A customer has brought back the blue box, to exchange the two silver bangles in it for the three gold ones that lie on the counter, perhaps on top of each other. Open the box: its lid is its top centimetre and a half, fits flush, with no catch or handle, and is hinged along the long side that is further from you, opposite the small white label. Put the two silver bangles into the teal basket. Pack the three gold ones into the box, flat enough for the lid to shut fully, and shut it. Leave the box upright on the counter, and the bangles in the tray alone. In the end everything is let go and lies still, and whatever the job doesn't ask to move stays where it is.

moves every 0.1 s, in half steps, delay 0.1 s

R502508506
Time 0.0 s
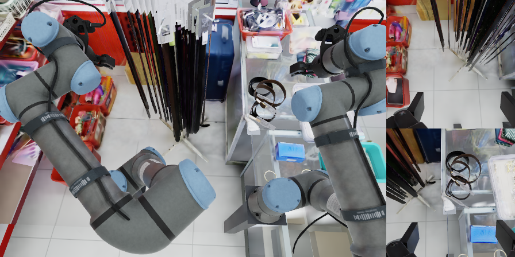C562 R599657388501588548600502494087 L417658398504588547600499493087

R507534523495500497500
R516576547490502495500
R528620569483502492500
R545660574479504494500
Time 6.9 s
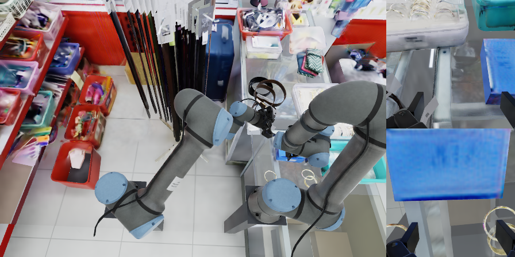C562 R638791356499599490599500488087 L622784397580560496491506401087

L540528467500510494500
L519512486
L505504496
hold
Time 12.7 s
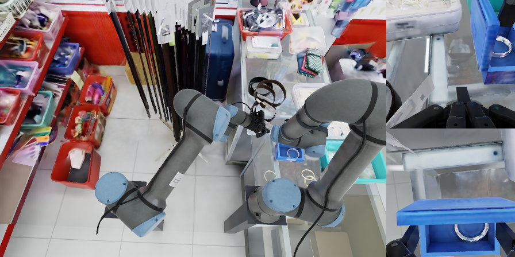C562 R637783384502599514599500488087 L609791402581558493488506401000

R502502514 L473484508502500499540
R503500510 L471484502502500499540
R500502500498500501460 L470484498502500499540
R499504488496500501460 L470484498500500500540
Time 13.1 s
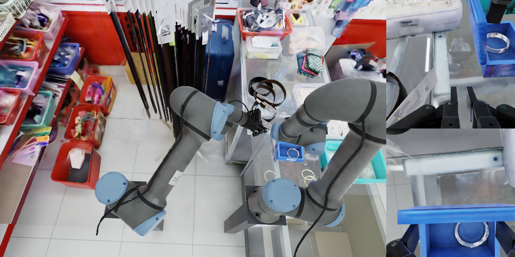C562 R637784386502599514599500488086 L604789402581558494488506401027

R498508478494500502460 L472482498500500500540
R497508474492500502460 L472482498499502498540
R499504482494500502471 L480488497501502498535
R499504484494500500478 L483488499502500499522
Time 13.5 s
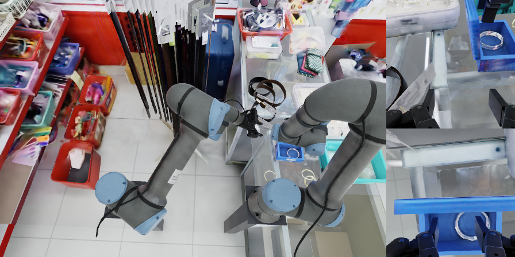C562 R637785382501600509599500488028 L599787401581558493487506401079

R499504484494500500494 L485488498502500499508
R498506480494500500500 L481488499
R499506484496500501500 L484488501
R500508485496500501500 L484488501
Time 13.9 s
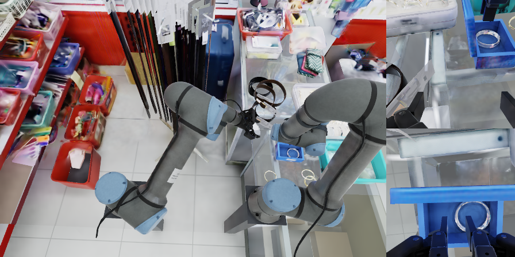C562 R636786379501600506599500488022 L596786401581558493487506401087

R500510487 L485488500
R500510487496500501500 L487490500
R501508489 L490490501
R502508491496500501500 L492492500
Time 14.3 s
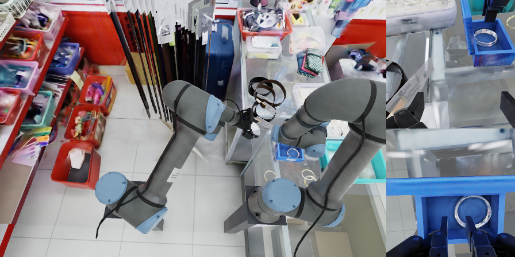C562 R636788377500600504599500489022 L593785400581558493487506401087

R500508494 L492492500
R503508495 L494492500
R503508495498502499500 L494492502
R503508495 L496492501
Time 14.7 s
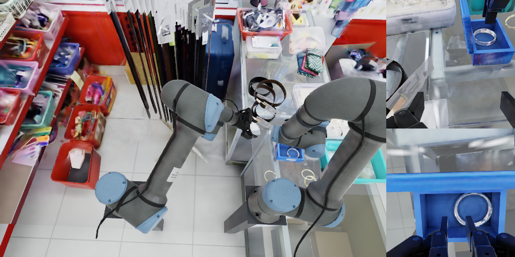C562 R637789376500600502599500488022 L592785400581558493487506401087

R501506496 L496492501
R501504498 L496492501
R501504496 L497494503
R501506496498500501500 L499494502
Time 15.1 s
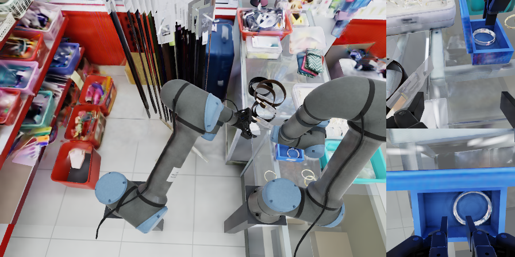C562 R637790375500600502599500488022 L591784400581558493487506401087

R501506496 L498494501
R501504498 L498494501
R501504498 L498496501
R501504498 L498496501
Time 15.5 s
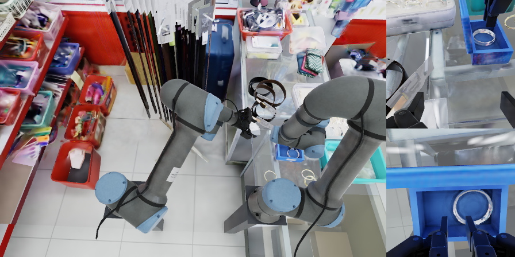C562 R637791375500600501599500488022 L591784400581558493487506401087

R501506496
R501504496498500501500 L498498501
R501504498 L498500501
R501504498
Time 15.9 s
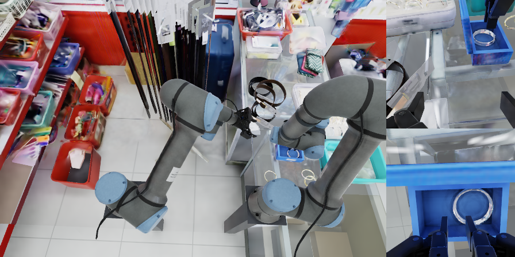C562 R637792374500600500599500488022 L591783400581558493487507401087

R502504499 L498500499
hold
hold
hold
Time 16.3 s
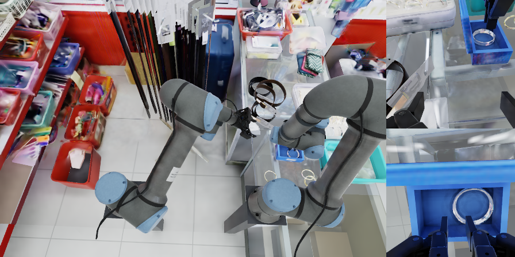C562 R637793374500600500599500488022 L591783400581558493487507401087

hold
R502510499
R500522500
R500530500
R499528502
R501518502
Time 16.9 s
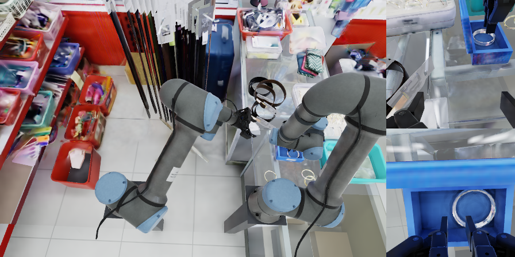C562 R637797374500600500599500488022 L591783400581558493487507401087

R501516502
R501516502
R500520500
R500518500
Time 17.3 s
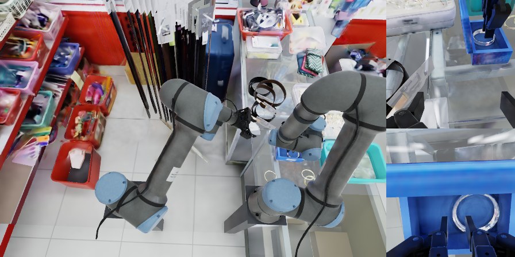C562 R637800374500600500599500488022 L591783400581558493487507401087

R500516500
R501516502
R500514500
R500508500
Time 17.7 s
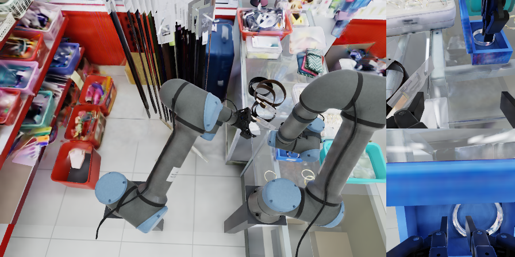C562 R637803374500600500599500488022 L591783400581558493487507401087

R500508500
R500508500
R500510500
R500508500
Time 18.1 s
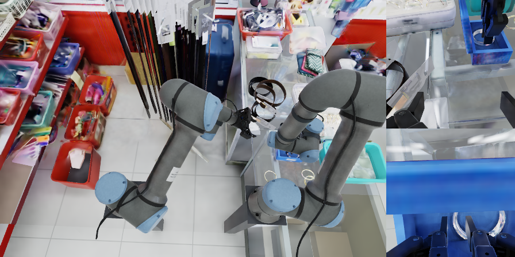C562 R637804374500600500599500488022 L591783400581558493487507401087

R501508502
R501508502
R500506500
R500504500
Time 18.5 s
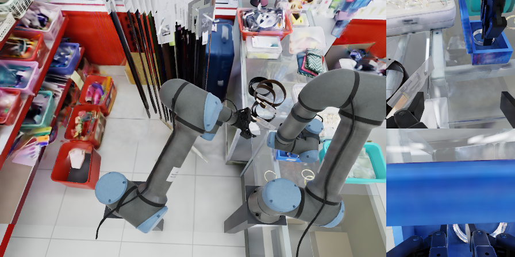C562 R637806374500600500599500488022 L591783400581558493487507401087

R500504500
R500506500
R500506500
R500506500
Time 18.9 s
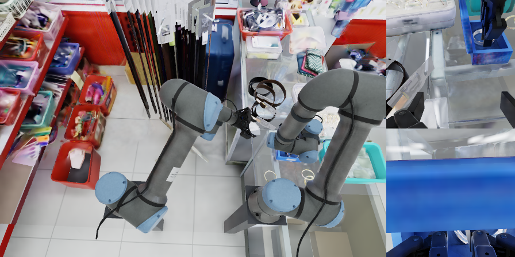C562 R637807374500600500599500488022 L591783400581558493487507401087

R500506500
R500506500
R500506500
R500506500
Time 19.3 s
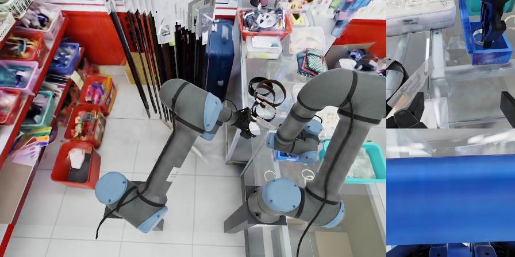C562 R637808374500600500599500488022 L591783400581558493487507401087

R500506500
R501504502
hold
hold
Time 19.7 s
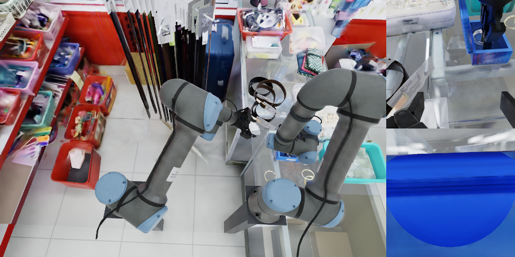C562 R637808374500600500599500488022 L591783400581558493487507401087

hold
hold
R500500500498498501477
R500500500498498501477
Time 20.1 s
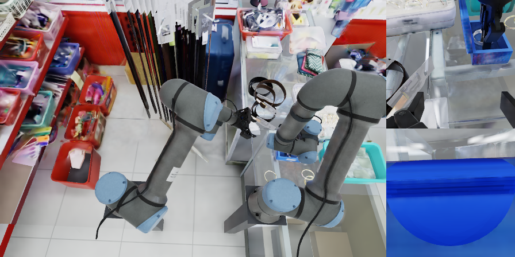C562 R637809374500600499599500488013 L591783400581558493487507401087

R500500500500500500479
R500498500502500499494
R500498500500500500494
R499500498498500501494
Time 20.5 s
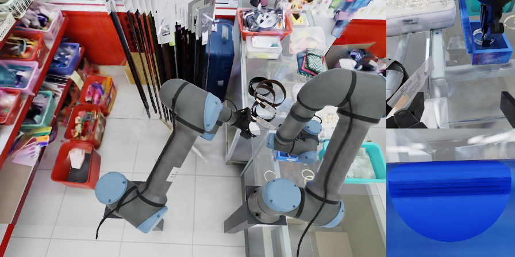C562 R637808374500600500599500489006 L591783400581558493487507401087

hold
hold
hold
hold
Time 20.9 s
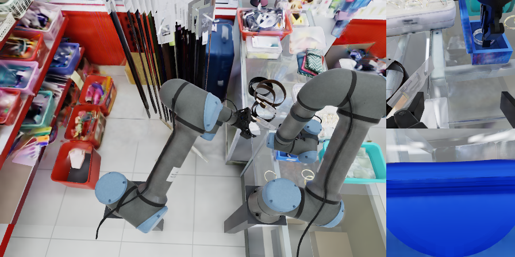C562 R637808374500600499599500488006 L591783400581558493487507401087

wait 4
R500494500
R500486500
R500476500
R500472500
R500470500
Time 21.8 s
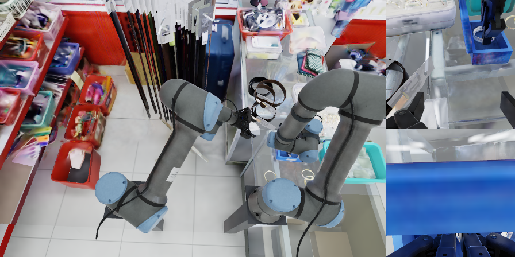C562 R637805374500600499599500488006 L591783400581558493487507401087

R501470502
R500470500
R500470500
R500472500
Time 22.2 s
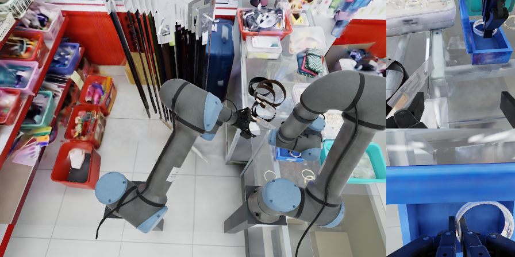C562 R637799374500600499599500488006 L591783400581558493487507401087

R501470502
R500470500
R500470500
R500472500
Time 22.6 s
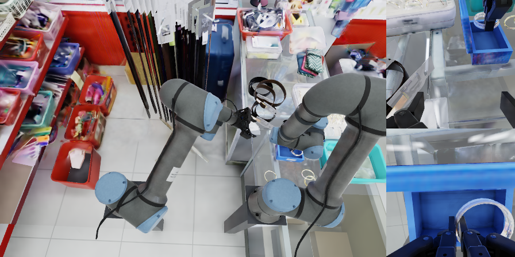C562 R637794374500600499599500488006 L591783400581558493487507401087

R500470500
R500470500
R500470500
R500470500
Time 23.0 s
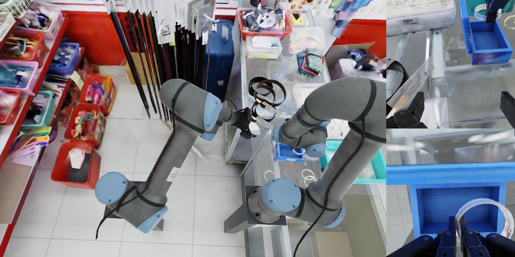C562 R637788374500600499599500488006 L591783400581558493487507401087

R500470500
R500470500
R500472500
R501470502
